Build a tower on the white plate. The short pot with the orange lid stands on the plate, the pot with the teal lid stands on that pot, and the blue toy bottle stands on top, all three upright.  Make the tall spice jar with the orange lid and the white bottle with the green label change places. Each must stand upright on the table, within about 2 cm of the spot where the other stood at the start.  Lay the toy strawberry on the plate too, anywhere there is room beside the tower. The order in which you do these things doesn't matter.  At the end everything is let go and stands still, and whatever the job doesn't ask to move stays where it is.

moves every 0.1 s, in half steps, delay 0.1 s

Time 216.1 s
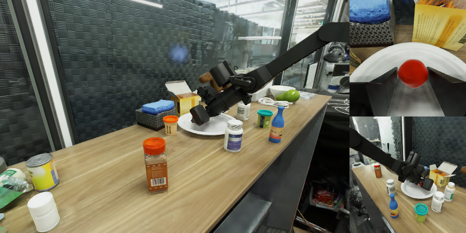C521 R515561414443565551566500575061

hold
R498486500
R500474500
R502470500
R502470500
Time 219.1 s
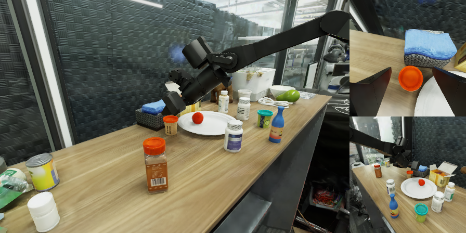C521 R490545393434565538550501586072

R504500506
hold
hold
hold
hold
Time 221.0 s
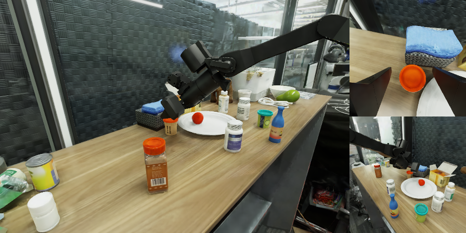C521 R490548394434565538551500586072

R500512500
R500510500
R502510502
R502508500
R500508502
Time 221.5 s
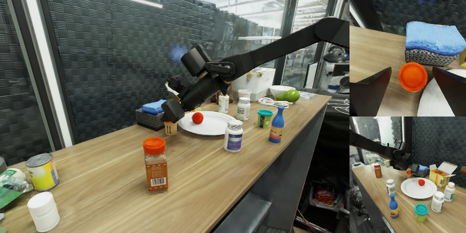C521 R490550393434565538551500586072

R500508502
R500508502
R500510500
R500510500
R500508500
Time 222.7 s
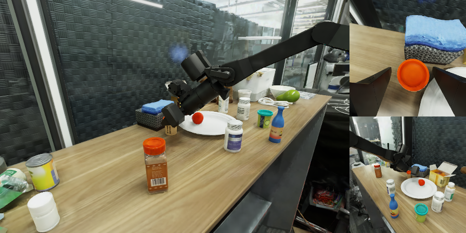C521 R490553394435565539551500586070

R500504502500500500489
R500500500500500500489
R498498498500500500489
R500502498500500500489
R500500500500500500489
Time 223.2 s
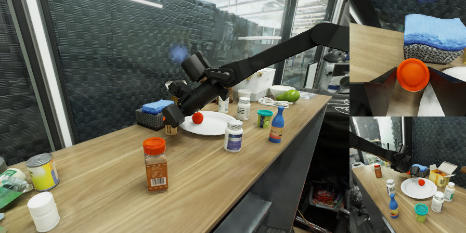C521 R490554394435565539551500586050

R500500498500500500489
R502488500500500500489
R502476498500500500494
R500478500500500502494
R504478498500500502494
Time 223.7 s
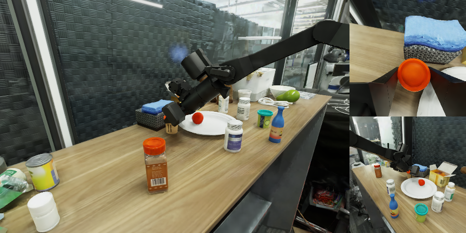C521 R490552394435565538551500586046

R506476496500500500505
R504480498
R506478498
R510476494
R508482496
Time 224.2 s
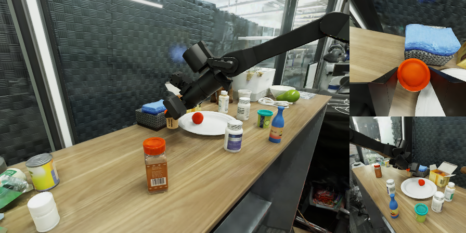C521 R492546393435565538551500586047

R510484494
R514480492
R510486492
R504494498
hold
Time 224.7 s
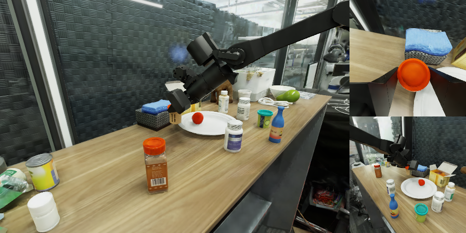C521 R494543392435565538551500586047

hold
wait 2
R514496506500504500500
R547492527500516500500
R589486544500530500500
R621488552498540500500
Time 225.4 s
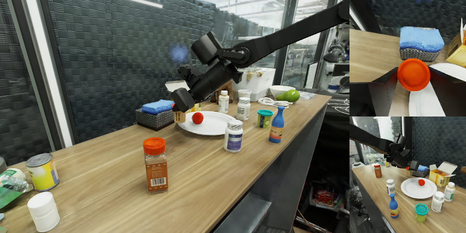C521 R500542394437565543557500582047

R633488549500544500500
R617492534500538500500
R578494518500524500500
R532498507500510500500
R504500500
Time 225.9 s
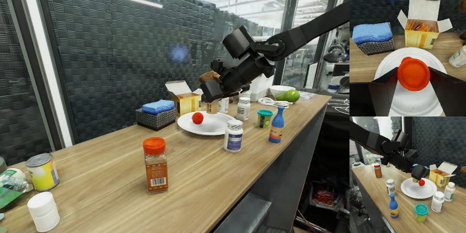C521 R526539404453565559578500563047

hold
hold
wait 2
R508508506
R512516510
R512518510
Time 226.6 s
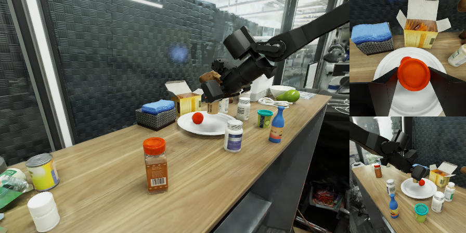C521 R527540404453565560578500562047

R508516506
R508520506
R508520506
R508520506
R504518502
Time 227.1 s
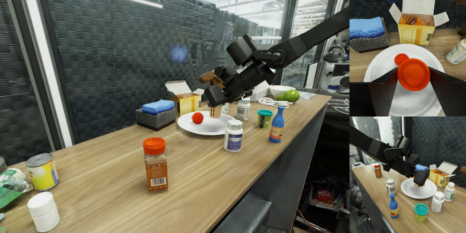C521 R530545406453565560579500562047

R504520502
R502516502
R502514502
R502514500
R502514500
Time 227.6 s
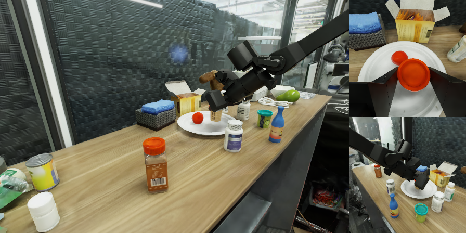C521 R530548407453565560579500562047

R502510500
R502512502
R502512500
R502510498
R500508500
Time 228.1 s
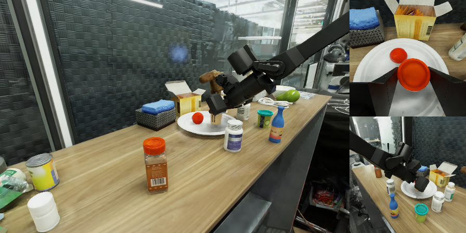C521 R531551407453565560579500562047

R500508500
R502510500
R500512500
R500512500
R500512498
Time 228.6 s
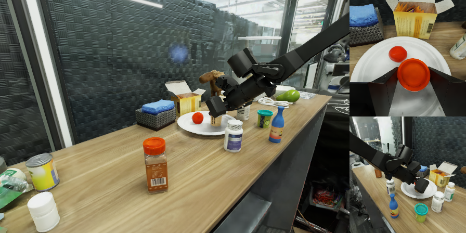C521 R531553407453565560579500562047

R500512498
R500508498
hold
R500506498
R500504500
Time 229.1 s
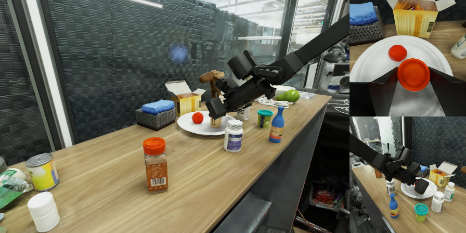C521 R531554407453565560579500562047

R500504498
R502504500
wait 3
R500498500500500500530
R500498502500500500530
R500498500500500500520
R500492502
R500484502
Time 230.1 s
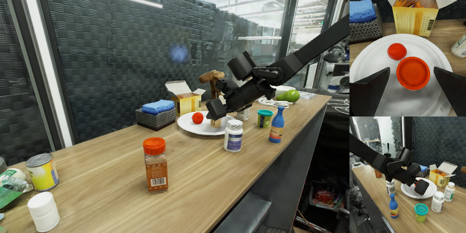C521 R531554407453565559579500562076

R498472502
R500468502
R502470500
R500468500
R500468502
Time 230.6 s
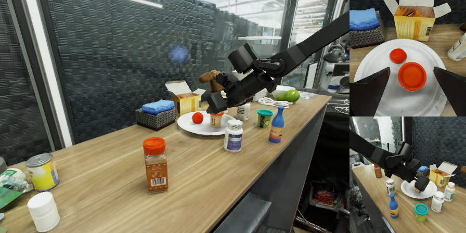C521 R531549407453565559579500562076

R500480500
R500492500
hold
hold
R500496502
hold
R500496502
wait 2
R520502502496504498500
R568506509486516494500
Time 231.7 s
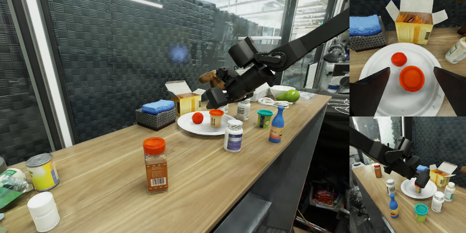C521 R531546407453565559579500562076

R628508512476532488500
R668510505468544483500
R676508489466546483500
R654504479472540485500
R600502480482526490500
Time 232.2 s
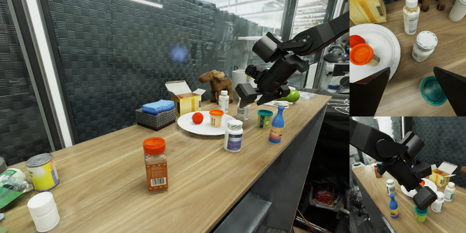C521 R565547407479582553593501536076

R540502491492510496500
R508500498
hold
hold
hold
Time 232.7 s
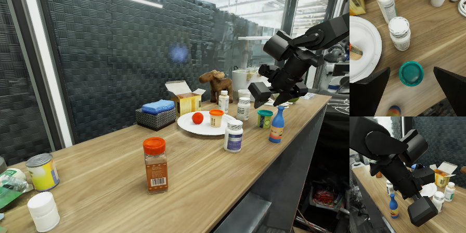C521 R574547406485585550596500528076

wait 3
R500506500
R500512500
R500512500
R500512500
R500512500
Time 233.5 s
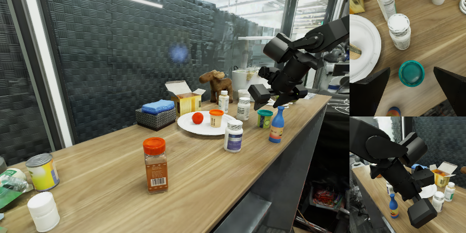C521 R574549405485585550596500528076

R498512500
R500510500
R500508500
R498508500
R500510500
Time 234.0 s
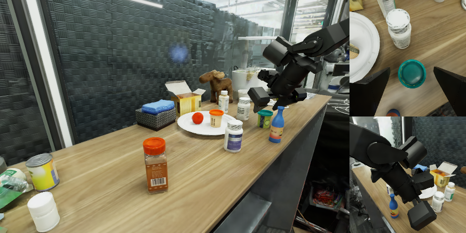C521 R574551405485585550596500528076

R500508500
R500510500
R498508500
R500510500
R500510500
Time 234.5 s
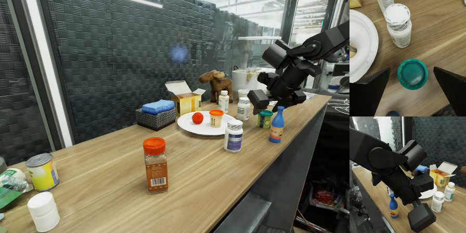C521 R574553405485585550596500528076

R500508500
hold
hold
hold
hold
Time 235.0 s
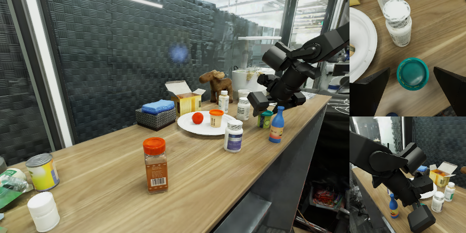C521 R574554405485585550596500528076

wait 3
R500502500500500500494
R500506500500500500494
R500504502500500500489
R500502500500500500489
R500500500500500500489
R498500500500500500489
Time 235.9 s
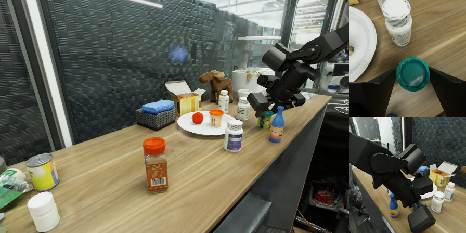C521 R574555405485585550596500528055

R500500500500500500489
R498498500500500500489
R500488500500500500494
R500480500500500500489
R500472500500500500494
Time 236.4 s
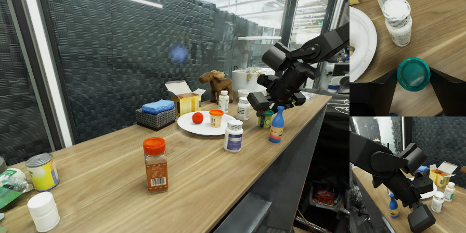C521 R574554405485585550596500528047

R500472498500500500494
R500482500500502500494
R500492500500500500505
hold
hold
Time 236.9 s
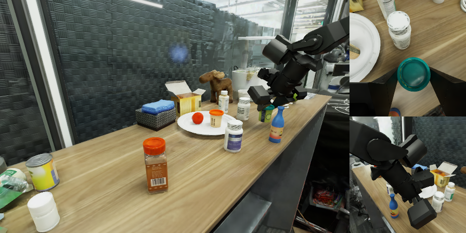C521 R574550405486585550596500528047

hold
R494496502
R474490505500492500500
R448476513500482500500
R428466515500474500500
R414462512500468500500
R404458508500464500500
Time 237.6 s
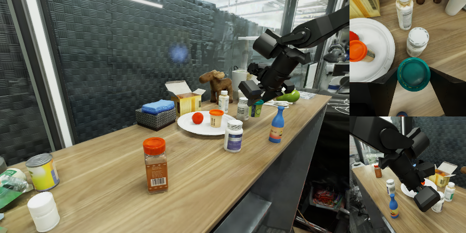C521 R563545408479585548592500540047

R400456502500462500500
R404458496500462500500
R414462490500466500500
R430470489502470500500
R446478487502478500500
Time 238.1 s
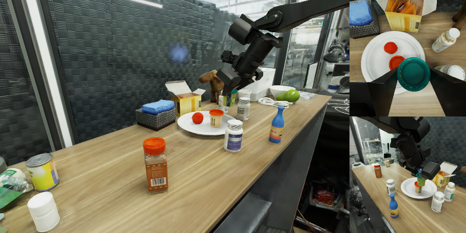C521 R540535408466585539575500566047

R466486491500486500500
R486494496
hold
hold
hold
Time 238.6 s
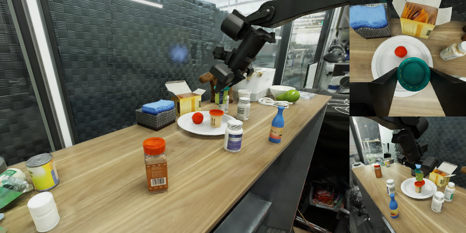C521 R534533406463586536569500572047

hold
R496506500
R492508502
R490512504
R492512502
R494512502
R494508500
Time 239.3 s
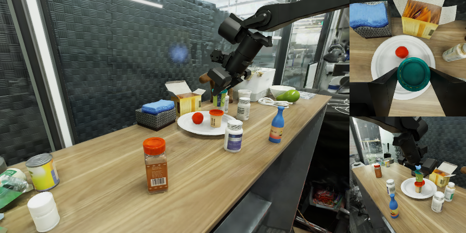C521 R532535406462586535569500573047

R496510500
R498510500
R498512502
R498508502
R498506500
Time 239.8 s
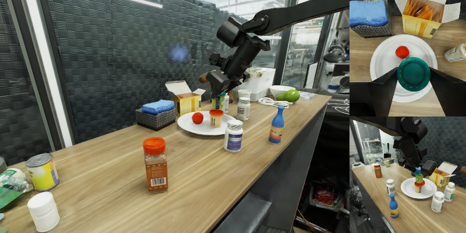C521 R532538406462586535569500573047

R498504500
R500508500
R500508500
R500510500
R498510500
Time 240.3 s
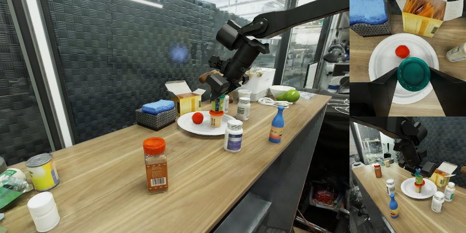C521 R531540406462586535569500573047

R498510500
R500510500
R500506500
hold
hold
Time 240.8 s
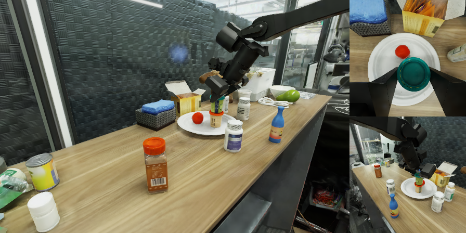C521 R531541407462585536569500573047

hold
R502500500500500500530
R502498500500500500530
R502498500500500500520
R500496500
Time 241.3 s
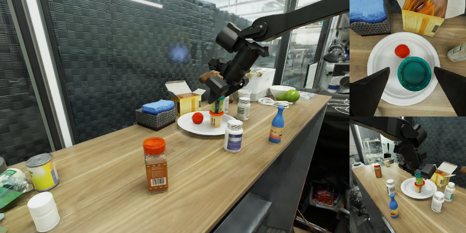C521 R531541406462586536569500573077

R504488496
R508480490
R510474490
R510476490
R510474490
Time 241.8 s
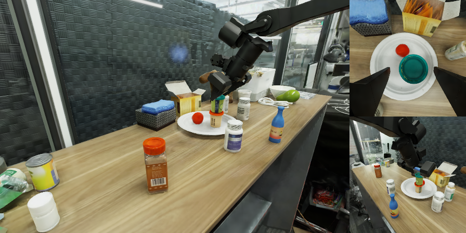C521 R533538405462585536569500573076

R510476490
R506484494
R502494498
hold
hold
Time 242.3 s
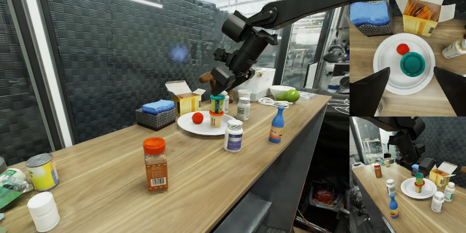C521 R534534404462585536569500573076

R504498498
R512494494
R524488488502502502500
R534486481504502504500
R543484473504502506500
R553486469506504506500
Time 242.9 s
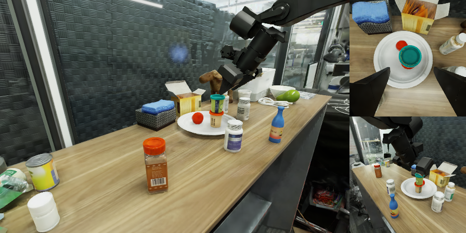C521 R540532400461584538570500572076

R561488463506504506500
R565496457506504504500
R567502453504504504500
R567508451506504506500
R565514451506504506500
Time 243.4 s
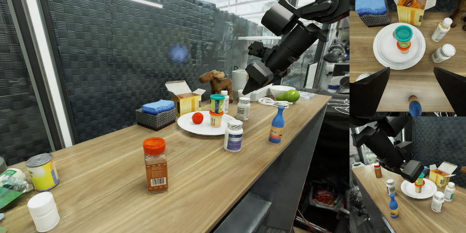C521 R555530390459580543572500570076

R561518455506502506500
R555518461504502504500
R545518467504502502500
R531514473
R518508484502502502500
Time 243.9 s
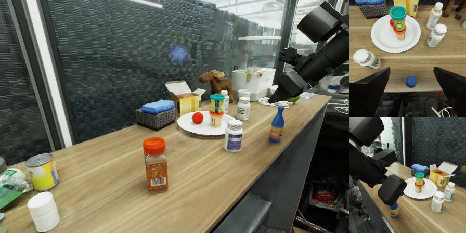C521 R569534380457577547574500568076

R506504494
hold
hold
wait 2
R500512500500500500494
R502524500500500500494
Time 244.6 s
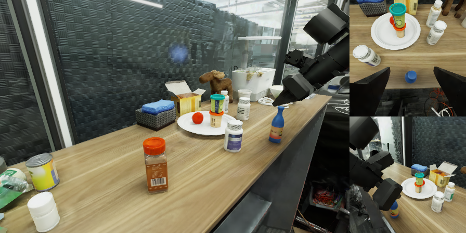C521 R570535378456576548574500568072

R502528502500500500490
R500528502500500500493
R500518500
R500518500
R500520500
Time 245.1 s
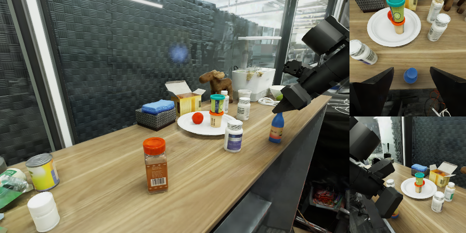C521 R570541379457576548574500567062

R500520500
R500516500
R500518500
R500516498
R500514500
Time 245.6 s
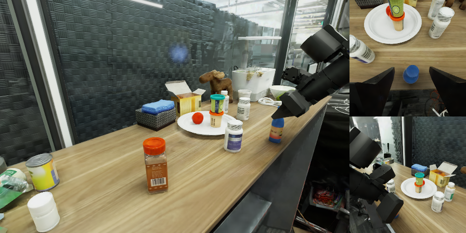C521 R571545379457576548574500567061

R498512500
R498512500
R500512500
R500510500
R500510498
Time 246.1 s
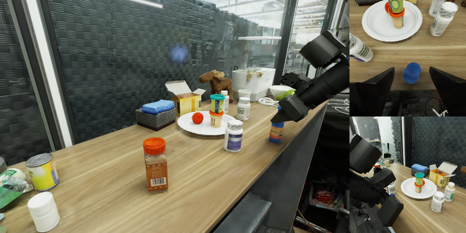C521 R571548379457576548574500567061

R498508500
R498504500
R498504500
R500508500
R500510500
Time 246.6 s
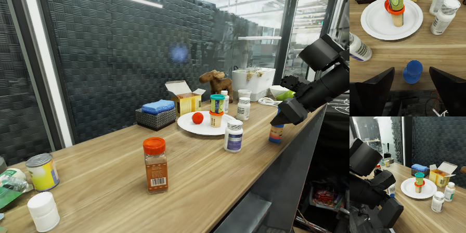C521 R571550379457576548574500567061

R500510500
R498508500
R500508500
R500506500
R500504500
